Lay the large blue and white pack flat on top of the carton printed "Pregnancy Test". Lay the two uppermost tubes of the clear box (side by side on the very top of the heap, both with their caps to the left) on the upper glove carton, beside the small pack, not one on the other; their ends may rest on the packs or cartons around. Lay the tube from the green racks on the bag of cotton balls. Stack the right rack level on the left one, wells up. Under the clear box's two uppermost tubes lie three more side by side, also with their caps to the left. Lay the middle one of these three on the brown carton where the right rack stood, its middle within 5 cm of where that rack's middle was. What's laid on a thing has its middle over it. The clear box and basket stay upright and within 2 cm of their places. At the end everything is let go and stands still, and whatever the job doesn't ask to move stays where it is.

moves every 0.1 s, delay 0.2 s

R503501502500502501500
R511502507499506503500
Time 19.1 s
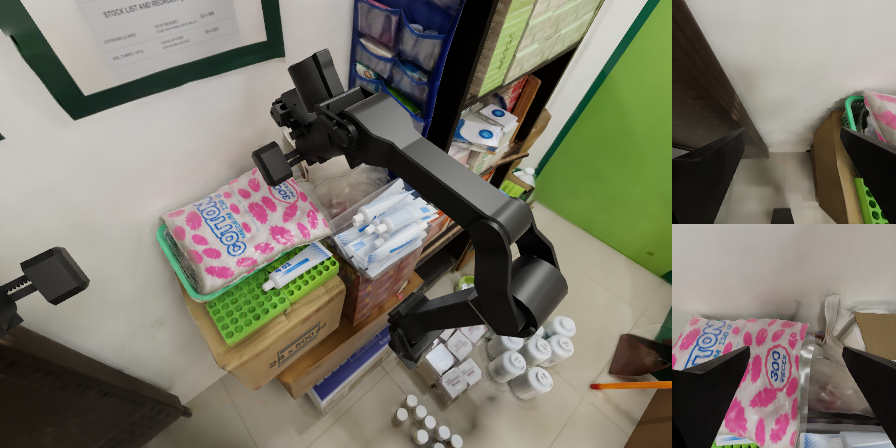C552 R477598368452565558576498565086 L389601298455566560579498562087

R522504515498512507500
R533506521497518511500
R544509524497523513500
R553511525498526516500
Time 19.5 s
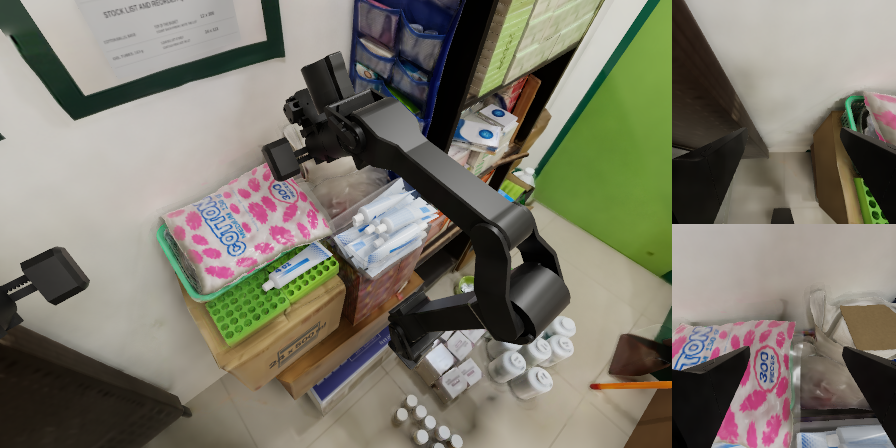C552 R483600372455564563583503556086 L389601298455566560579498562087

R562512523499529518500
R569514519500532520500
R574516513501533521500
R577517507503533522500
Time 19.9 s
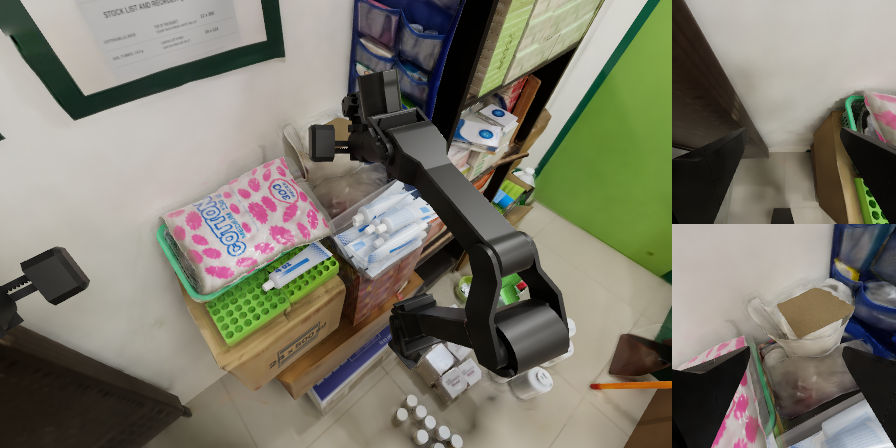C552 R505604382469557576595524521086 L389602298455567560579498562087

R577517499505533521500
R573517491506532521500
R568517485507530520500
R562515481508528518500
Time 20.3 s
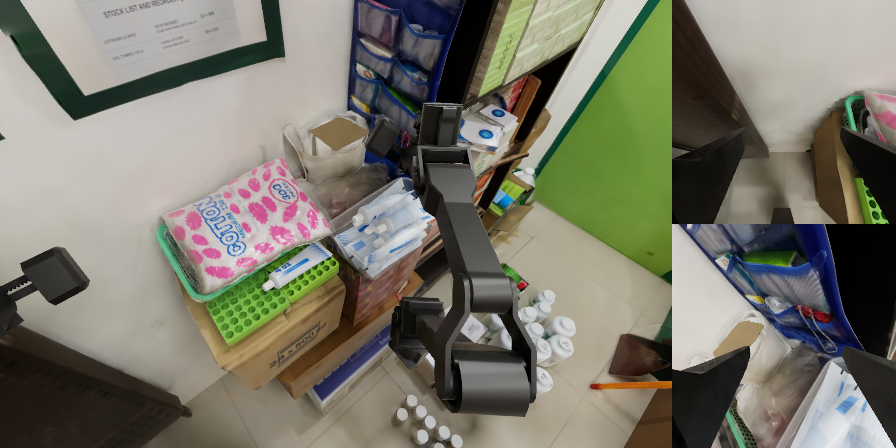C552 R536611384493547588583551479086 L389602298455567560579498562087

R554514479509525515500
R544513478508521512500
R535510480507517510500
R525508484506512507500
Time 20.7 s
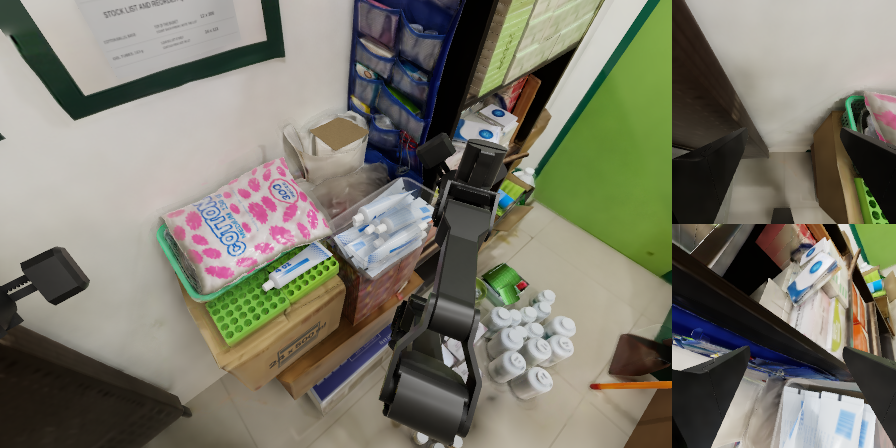C552 R560617376518538591557571459086 L389602298455567560579498562087

R515504490504508504500
R505501496502503502500
hold
hold
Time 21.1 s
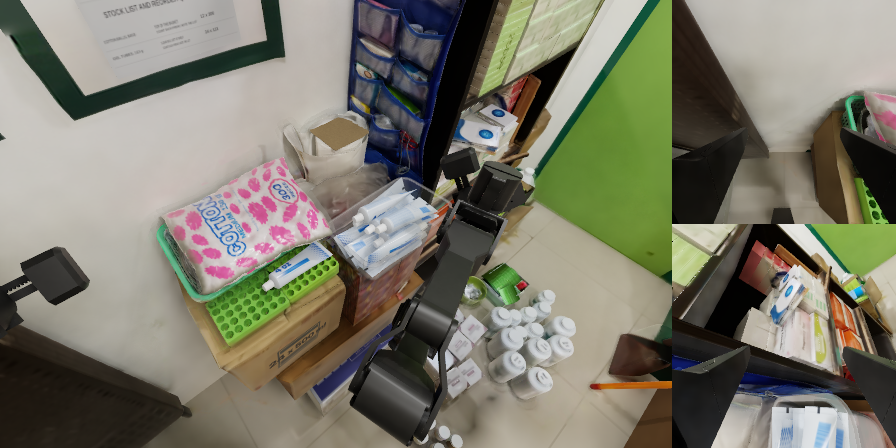C552 R568620371529534590544579457086 L389602298455567560579498562087

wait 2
R501499501
R504496506501501501500
R508495512503501503500
R512492519505501505500
R516493524507501507500
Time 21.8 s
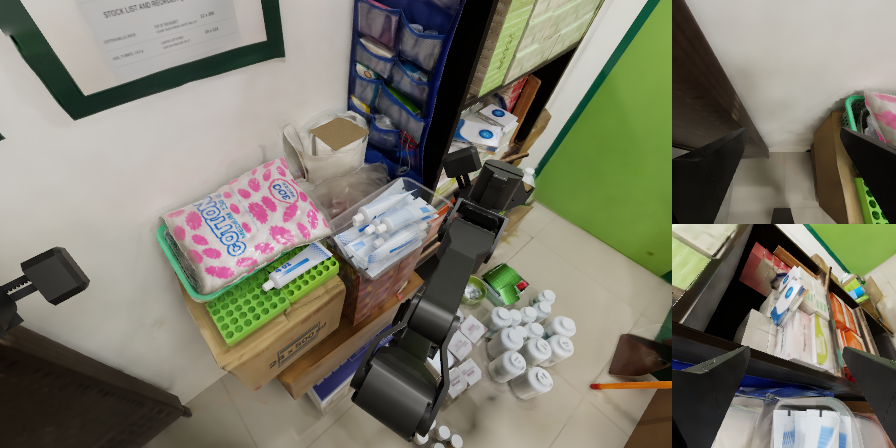C552 R570619372529533590543580457086 L389602298455567560579498562087

R519493529508501508500
R521495532509501509500
R524498535509501510500
R525504536509501511500
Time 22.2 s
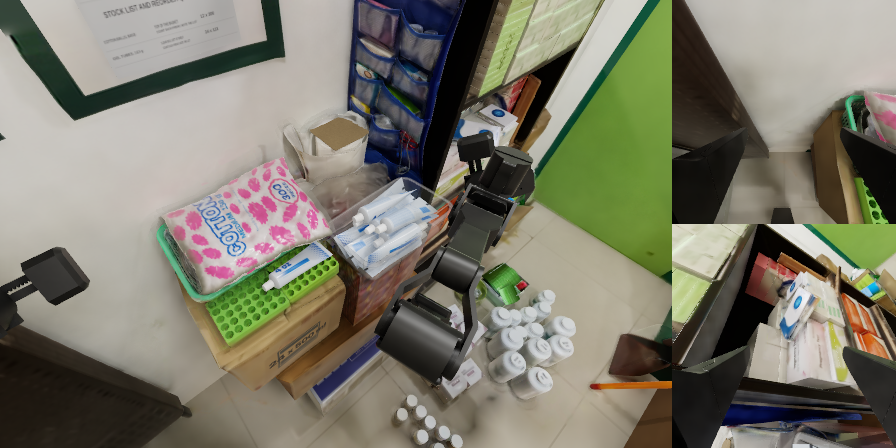C552 R576617382528527592534587464086 L389602298455567560579498562087

R526507537510501511500
R526513535510500511500
R524517532509500510500
R522521529508499510500
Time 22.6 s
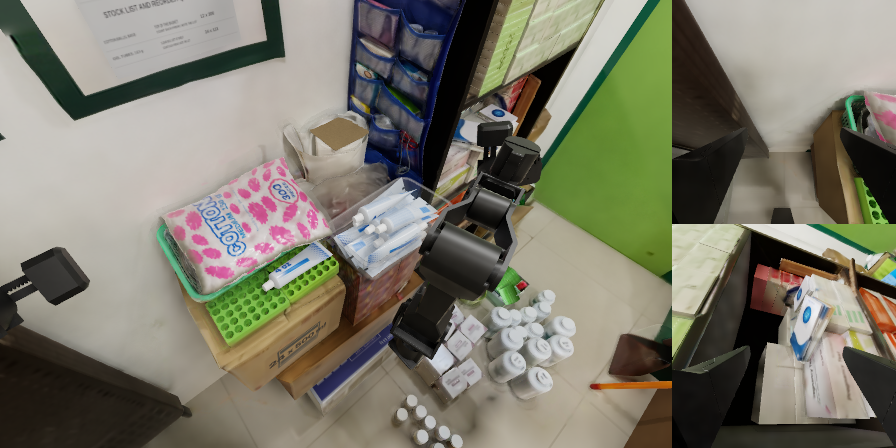C552 R587619396527519594519595476086 L389602298455567560579498562087

R519523526508499510500
R517524521507499509500
R514523516506500507500
R511519512505500506500
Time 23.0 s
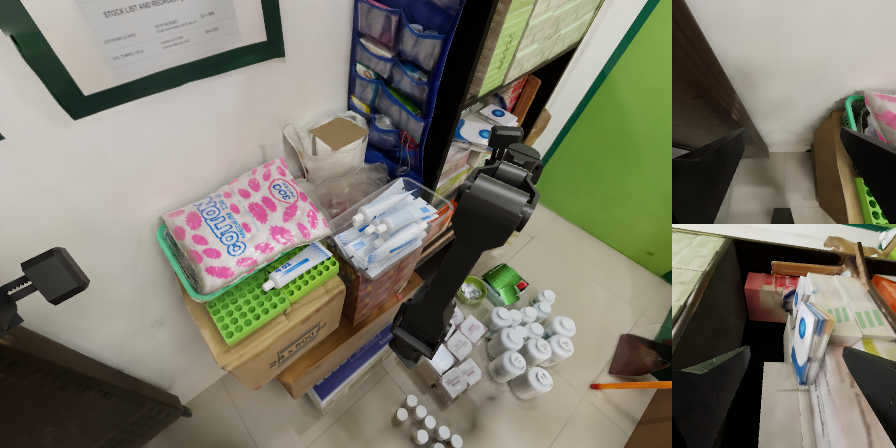C552 R595628407525512596506599487086 L389602298455567560579498562087

R507515509504499504500
R504510505503499503500
R501504502
hold
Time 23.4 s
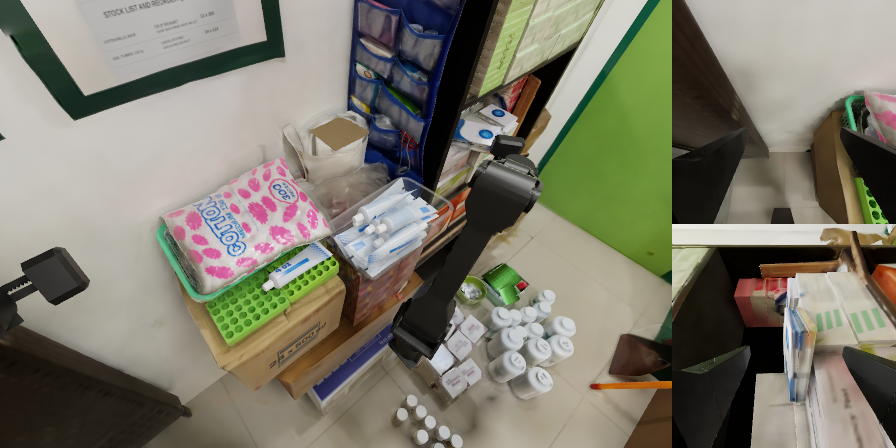C552 R599635412524507597498600493086 L389602298455567560579498562087

hold
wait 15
R502500506500500500484
R503502512500500500484
R504501514500500500495
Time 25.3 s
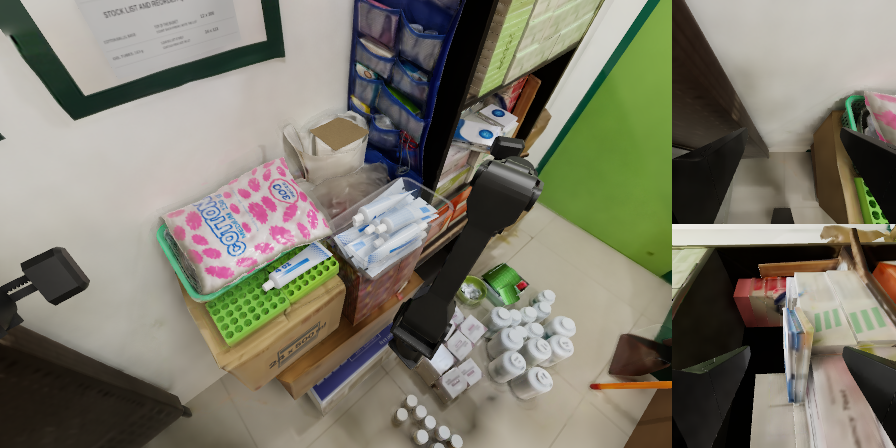C552 R599636412523506597498600494080 L389602298455567560579498562087

R504502514500500500505
R505502514
R503502513
R503501511
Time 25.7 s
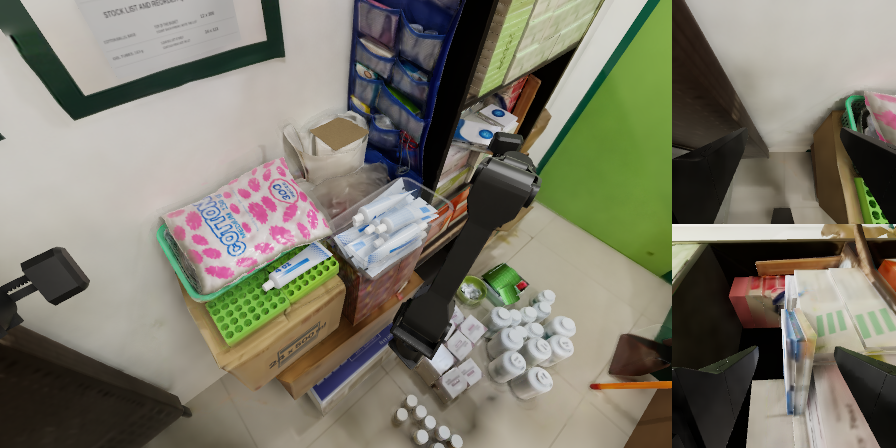C552 R601637418523507597498600494070 L389602298455567560579498562087

R504502509
R503502509
R503501508
R502502504499501500460
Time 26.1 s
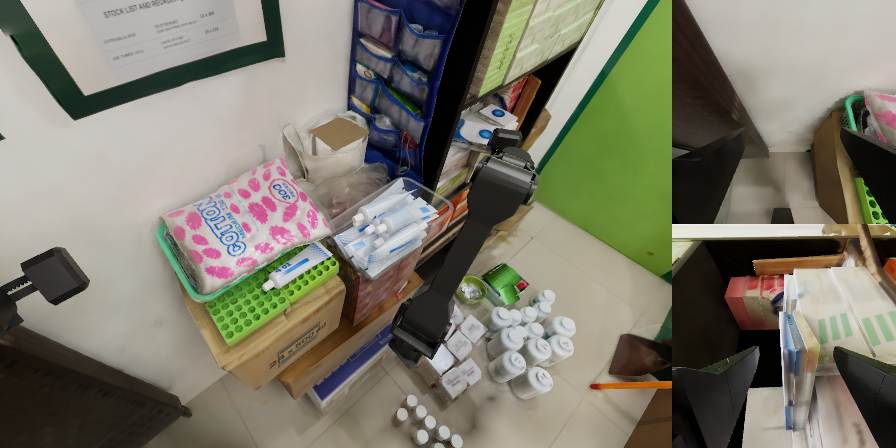C552 R602638422523507597498600494069 L389602298455567560579498562087

R501501501500501500460
R499501500500500500460
R500500500500500500467
R500500500500500500478
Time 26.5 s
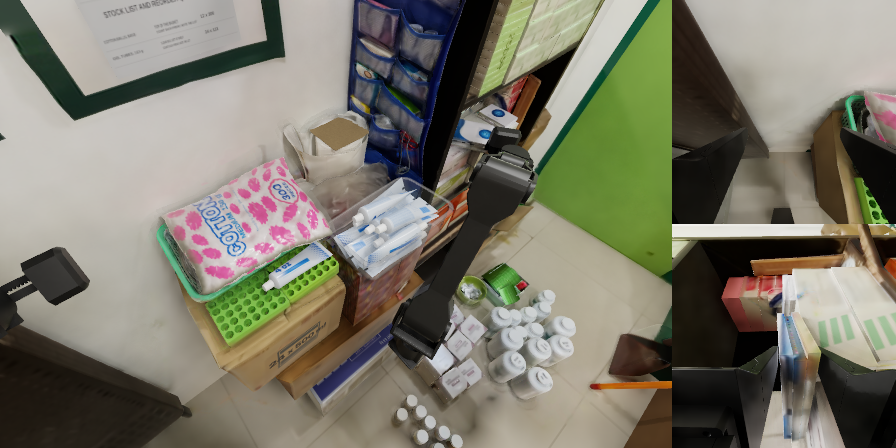C552 R602638424523507597497600494028 L389602298455567560579498562087

R501500500500500500482
R500500500500500500483
R500500500500500500483
R501499500500500500483
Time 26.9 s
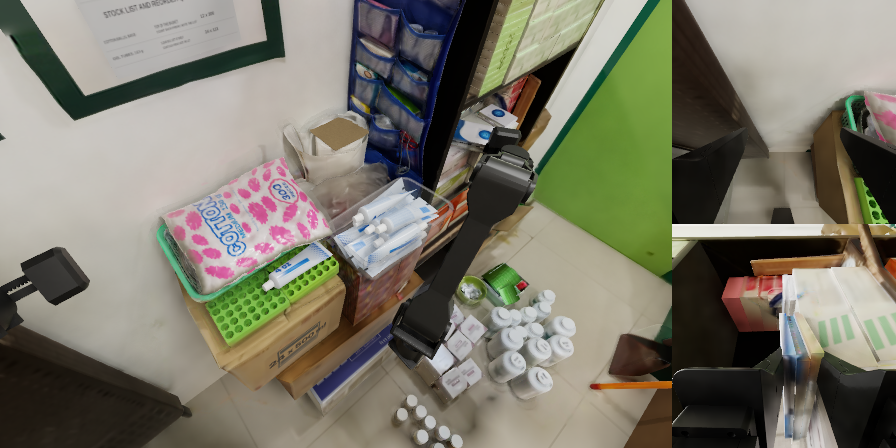C552 R602638424523507597497600494018 L389602298455567560579498562087

R499494498
R500489497
R501485496
R500485496
R500486496
R500492498
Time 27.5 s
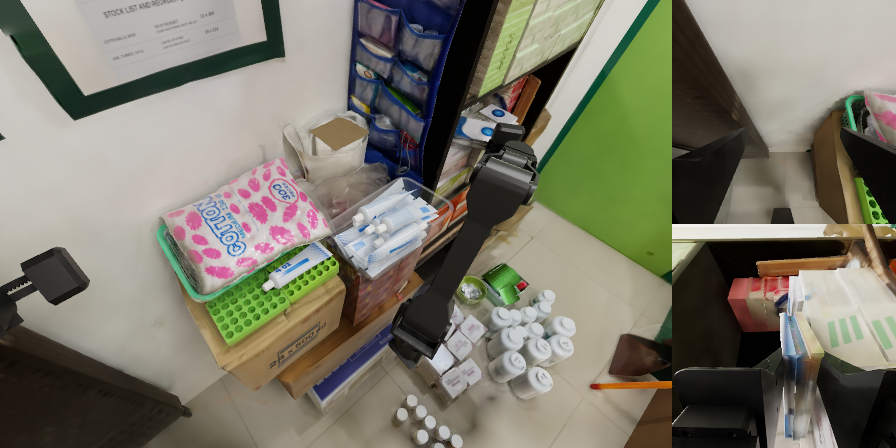C552 R603634423524507597497600493018 L389602298455567560579498562087

R501496499
R500499500
hold
hold
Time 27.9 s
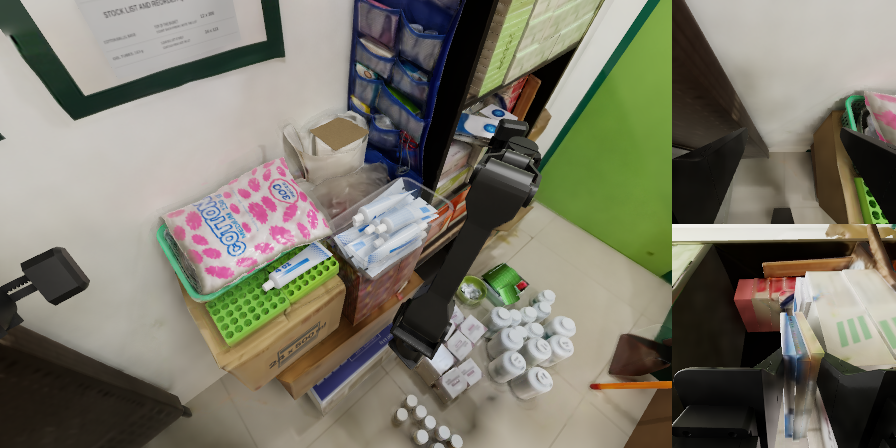C552 R603632422523507597497600493017 L389602298455567560579498562087

hold
R496500496498500500490
R482499489495498501490
R469502477491497502490
R461505468489495502490
R461508468489495502490
R473507478492496502490
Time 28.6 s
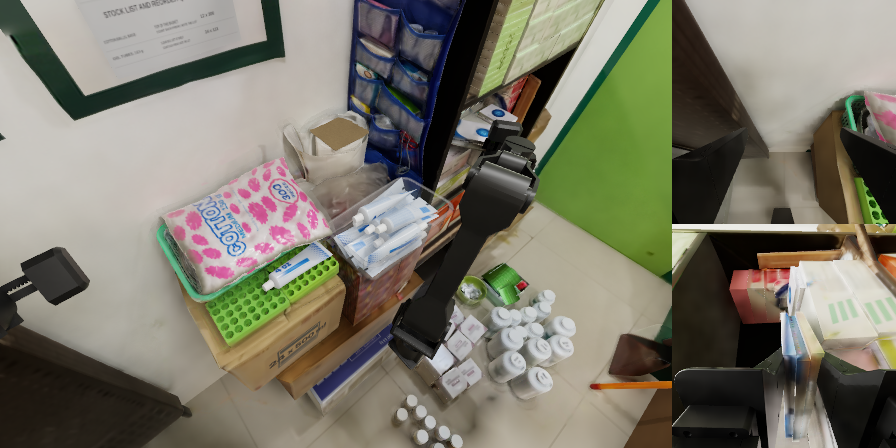C552 R594631415520515597496599485017 L389602298455567560579498562087

R489504490497499501490
R498500498
hold
hold
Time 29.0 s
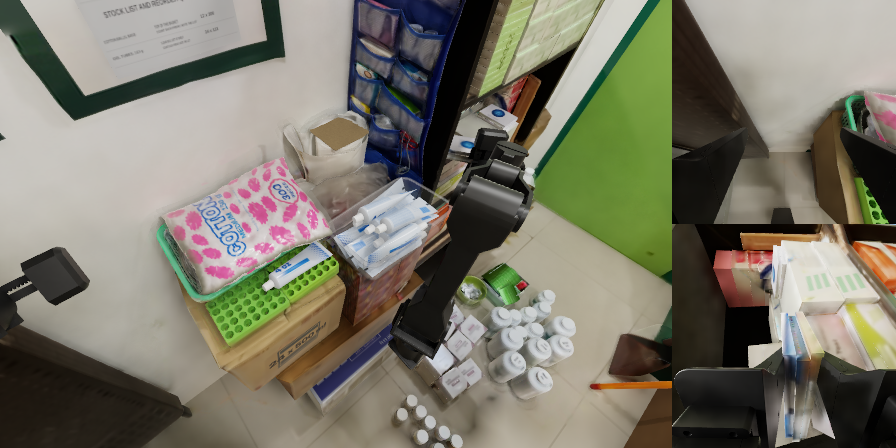C552 R585633408516524596495597477017 L389602298455567560579498562087

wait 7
R498505502
R497511503
R498511502
R500510501496500501540
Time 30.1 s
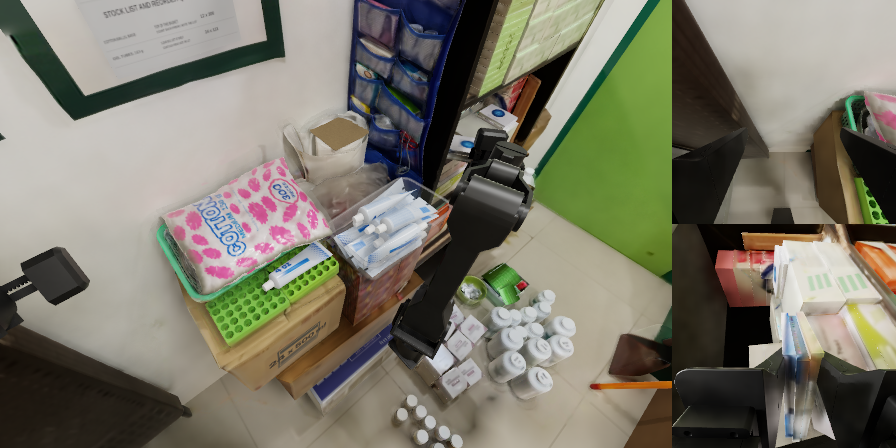C552 R585634408516523596495597477017 L389602298455567560579498562087

R500511500493500501540
R500506500496500501540
R500503499499500500540
R504501495499501500525
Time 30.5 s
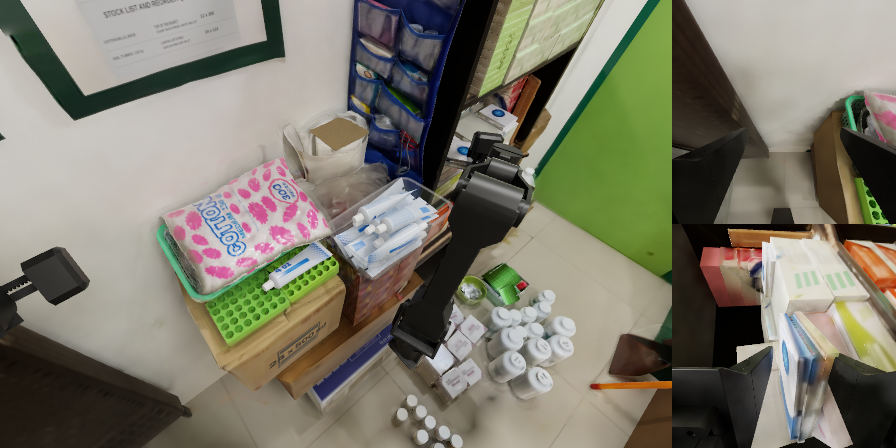C552 R585637409516528595494596472052 L389602298455567560579498562087

R507502490498502501514
R508501487498503501500
R508502487498503500500
R509502487498503500500
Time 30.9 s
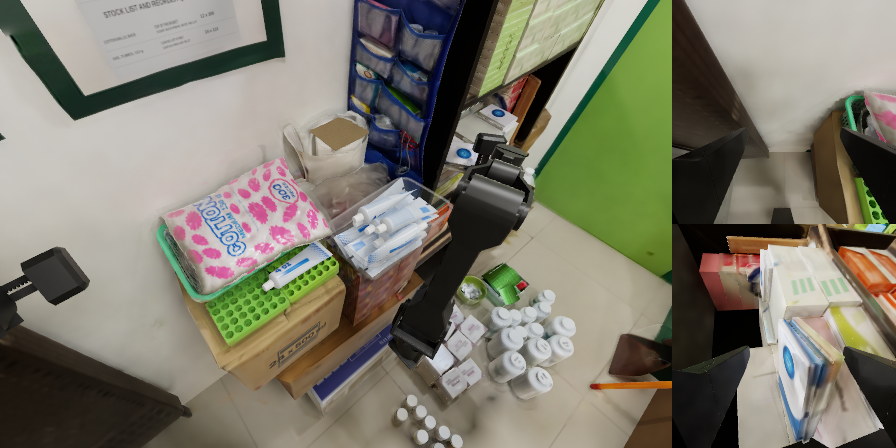C552 R587637406518530594493595471087 L389602298455567560579498562087

R509502487498503501500
R508501489499503501500
R503497492498502501500
R501490494497501501500
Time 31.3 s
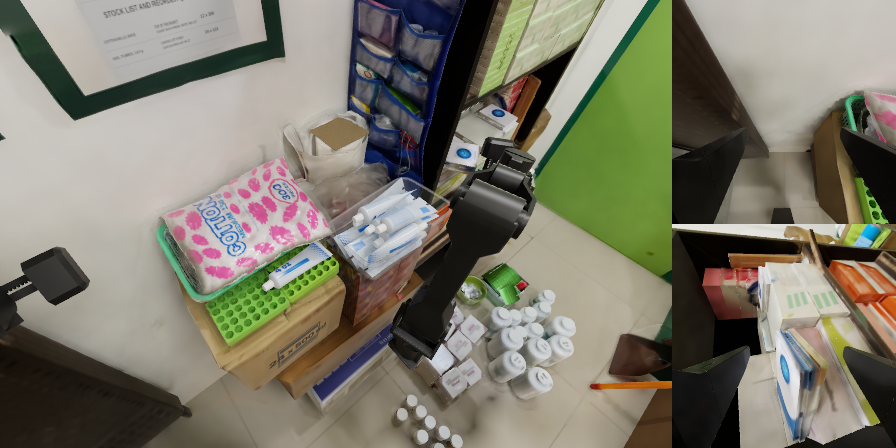C552 R590637402522532592492595469087 L389602298455567560579498562087

R501487495496501501500
R501488495496502501500
R501488495496502501500
R501487495496501501500
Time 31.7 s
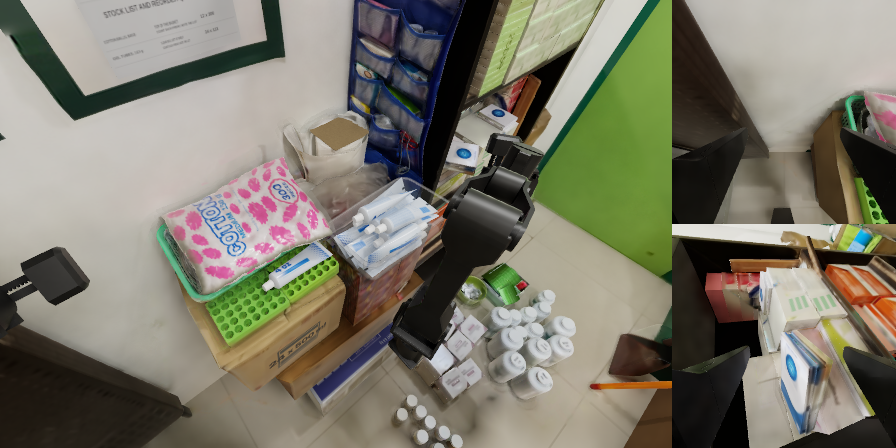C552 R591633399523536590490593465087 L389602298455567560579498562087

R501487495496501501500
R500492497
R500493496499501500460
R498491495500500500460
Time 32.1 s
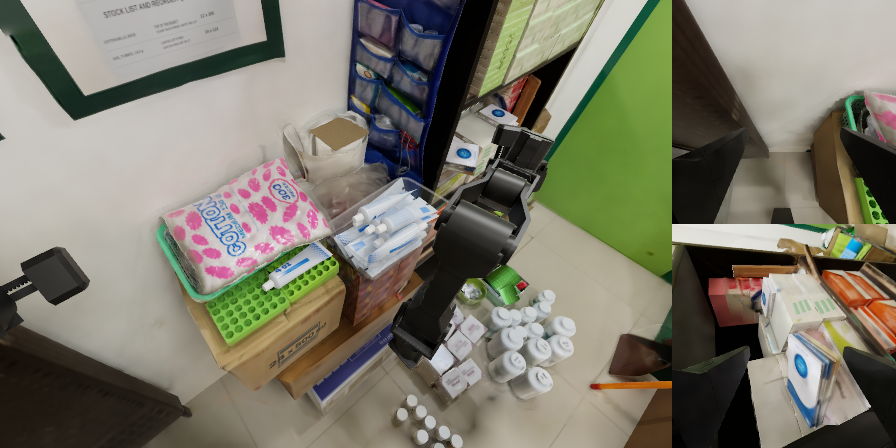C552 R592628398524540588488592462087 L389602298455567560579498562087

R498488494500500500461
R498488494500500500482
R499494496
hold
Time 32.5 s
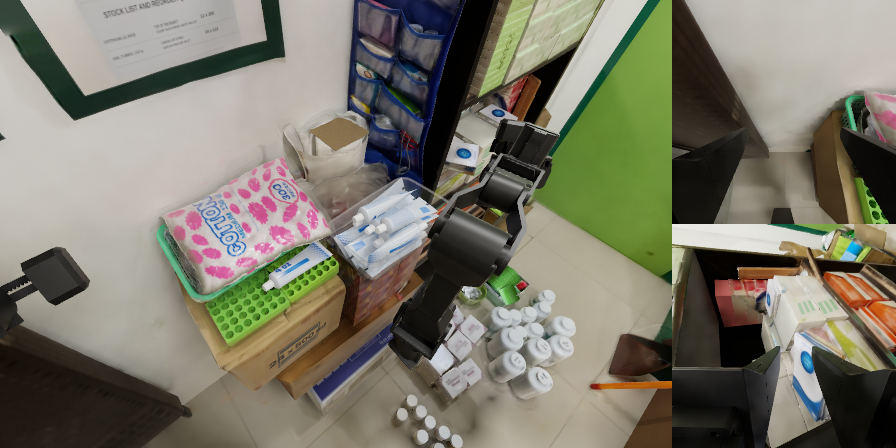C552 R591624396525540588488592462030 L389602297455567560579498562087

hold
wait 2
R496498500
R486491500499501501500
R474484497497502502500
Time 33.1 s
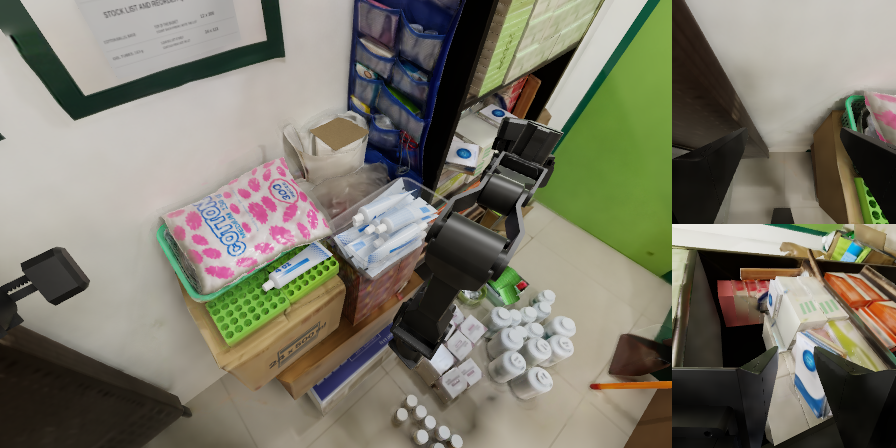C552 R591623395525540588488592461032 L389602297455567560579498562087

R464477492496504503500
R458474485495505503500
R457473478495505502500
R460476472496505500500
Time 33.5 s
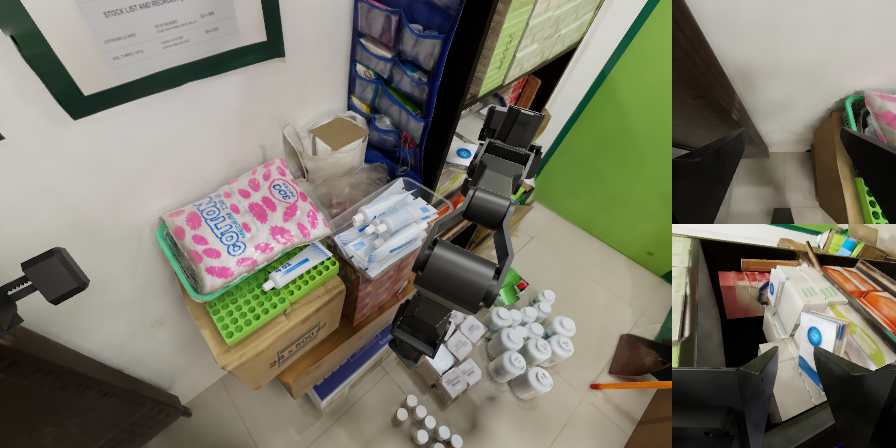C552 R580615393526545586485589458032 L389602297455567560579498562087

R466479470497504500500
R475485473498504500500
R486491482498503500500
R495497493
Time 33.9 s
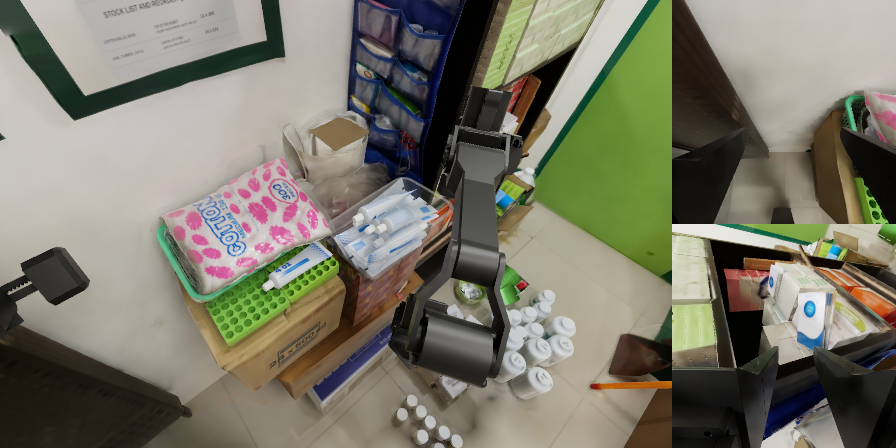C552 R564606383531549581483587454032 L389602297455567560579498562087

hold
hold
hold
hold
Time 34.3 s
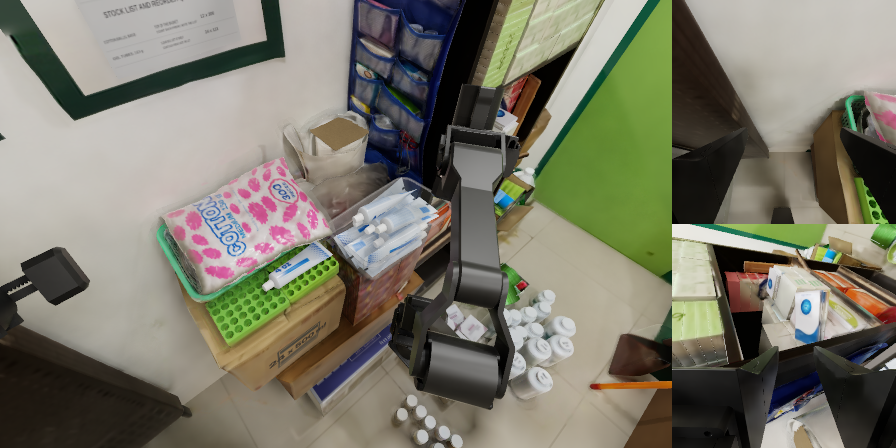C552 R562604380533550580482587453032 L389602298455567560579498562087

R497502501499499500500
R486508502495495501500
R472515504489491502500
R459522503483487501500
R449526499479484500500
R443528492476481498500
R440527484474479495500
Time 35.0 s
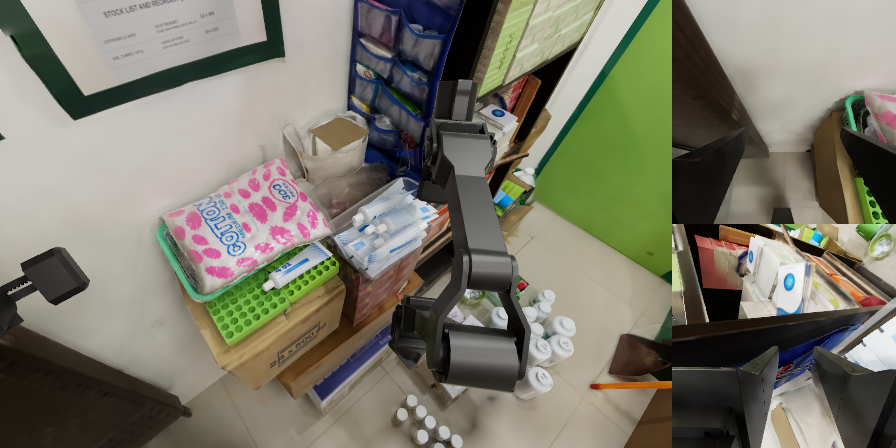C552 R549610381521564574489577437032 L389602298455567560579498562087

R441525476473477492500
R446521469474477489500
R453517464476477487500
R460511463479478486500
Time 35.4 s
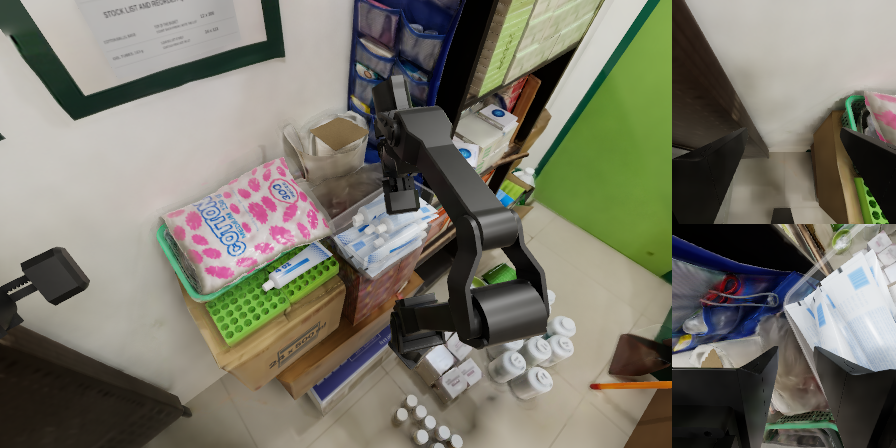C552 R526620373508586551517549415032 L389602298455567560579498562087

R470507465482481485500
R478504470486483487500
R486502477490487489500
R493500487494492493500
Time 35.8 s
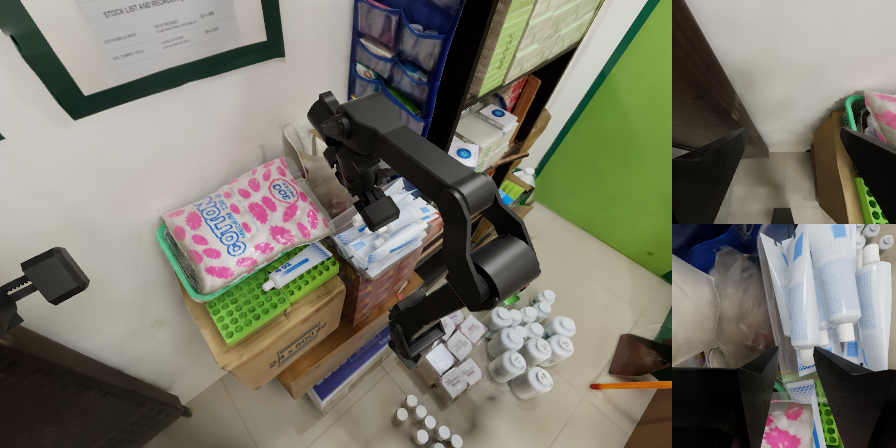C552 R511624359514595529549518415032 L389602298455567560579498562087

R497499495498497497500
hold
hold
hold
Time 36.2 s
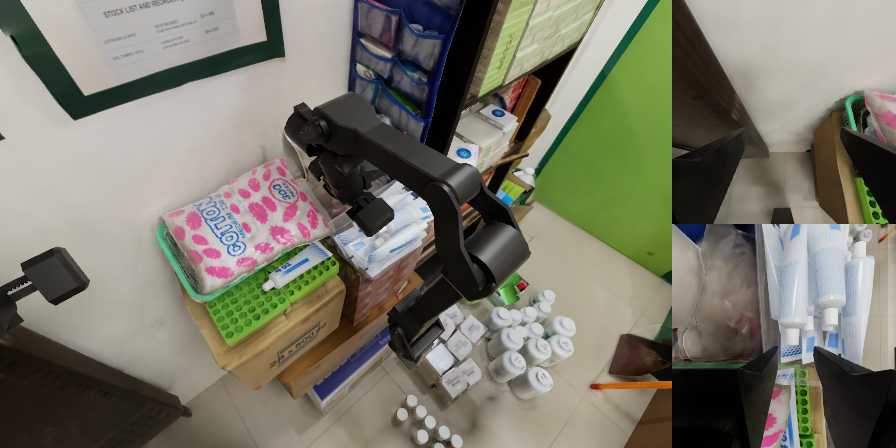C552 R508624355519595523558508419032 L389602298455567560579498562087

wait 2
R501506502498500499500
R502512503496500497500
R502515503495500496500
R502515503495500496500
R501509502497500498500
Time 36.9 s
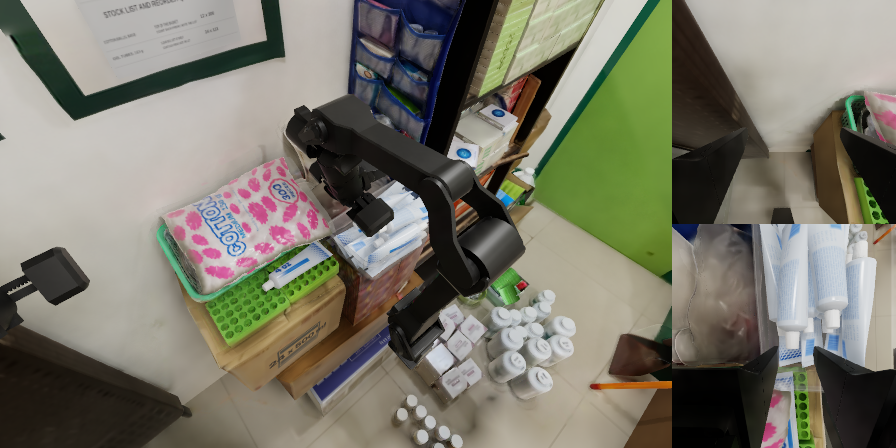C552 R508627355522595520558504419032 L389602298455567560579498562087

R502509502497500498500
R501512503496500497500
R502515503494500496500
R502515503495500496500
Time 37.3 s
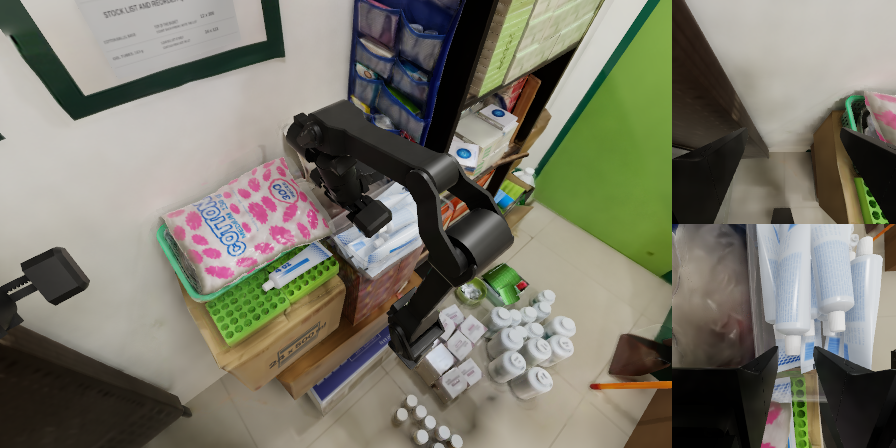C552 R509632357526595514558496419032 L389602298455567560579498562087

R501508502497499498500
R501503501499500499468
R500500500500500500468
R500500500500500500483
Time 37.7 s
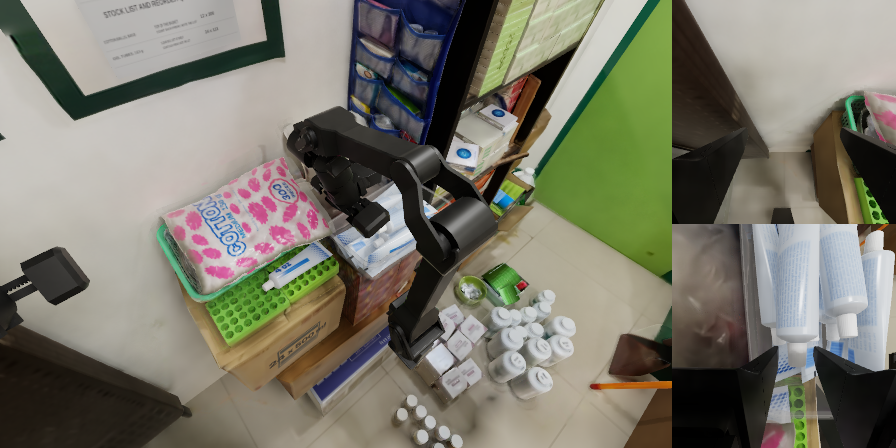C552 R510636357529595510558491419025 L389602298455567560579498562087

R500501499500500500487
R500500499500500500487
R500499500500500500487
R500494500501500501490
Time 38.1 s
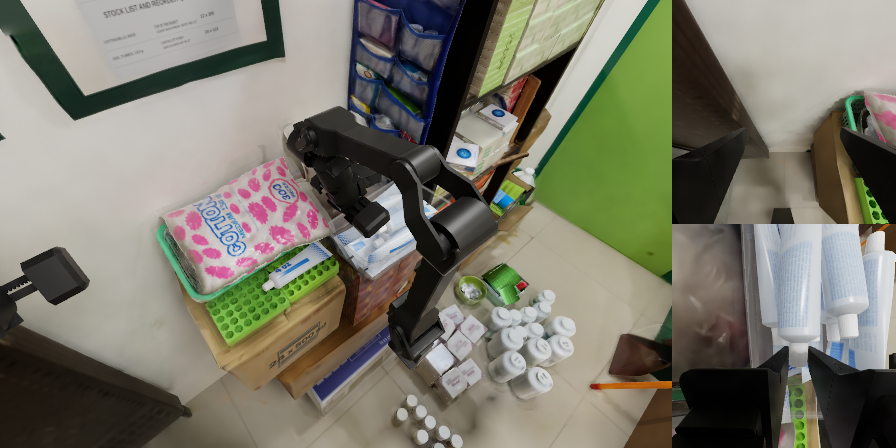C552 R510636357529595510559491419014 L389602298455567560579498562087

R500488499502500501490
R500485499503500502490
R500484499502500502490
R501484500502500502490
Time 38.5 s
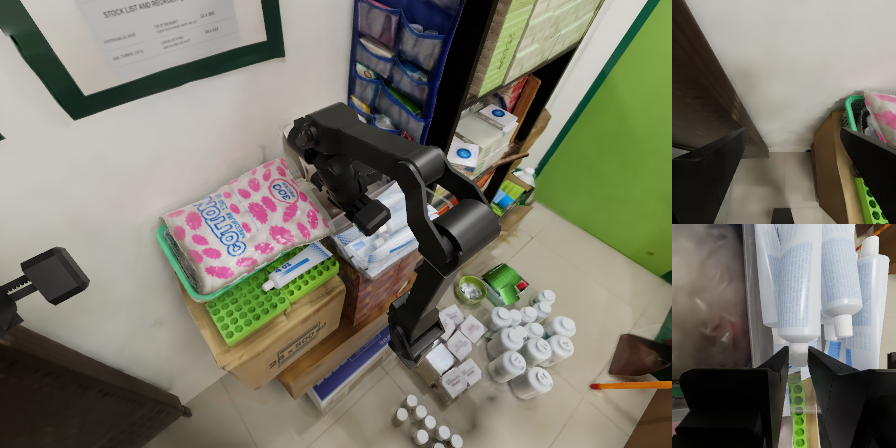C552 R510633357528595512559493419014 L389602298455567560579498562087

R501485500503500502490
R500489500
R501489498503501502490
R502487497505502503490
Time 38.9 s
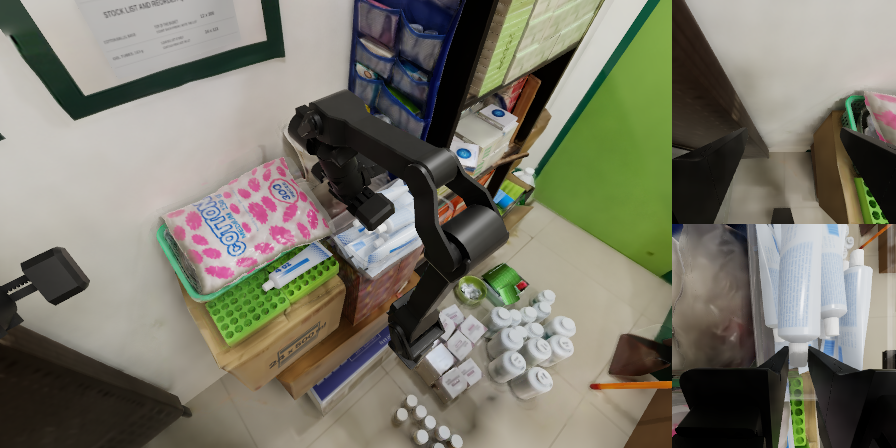C552 R510628357526596514558496419014 L389602298455567560579498562087

R502485497506502504490
R503485498507502504490
R502491498504501503490
R502491498504501502490
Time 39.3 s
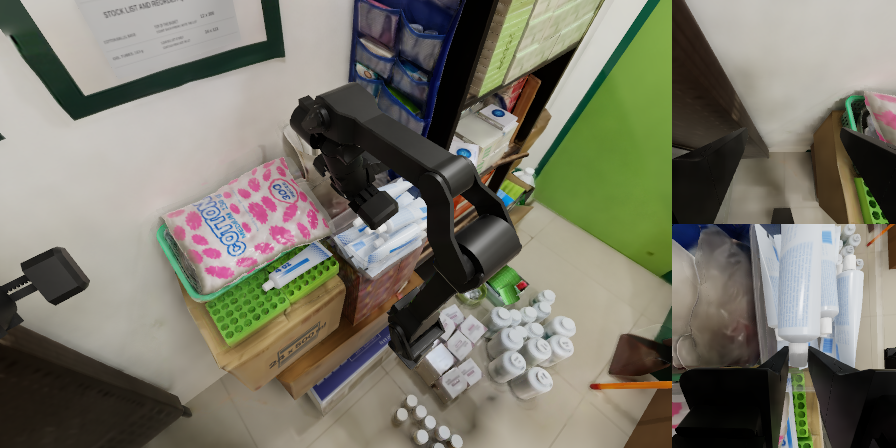C552 R511622356522595520557504418014 L389602298455567560579498562087

R503488498505502503490
R503485497507502504490
R504485497507502504490
R503490498505501503490
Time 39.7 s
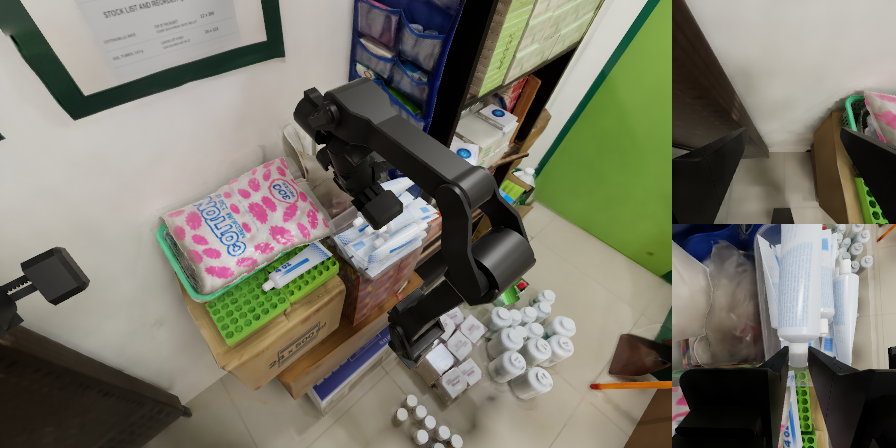C552 R511618355518595526555512417014 L389602298455567560579498562087

R501496499
hold
hold
hold
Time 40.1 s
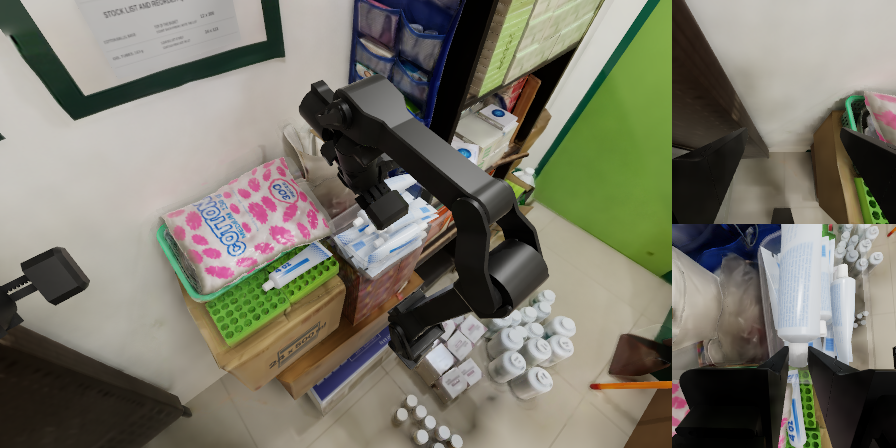C552 R512615354516594531553518417014 L389602298455567560579498562087

hold
R501500501
R505501502499500500490
R510503504498500501490
R517504506498499501490
R521506507498499502490
R526506507
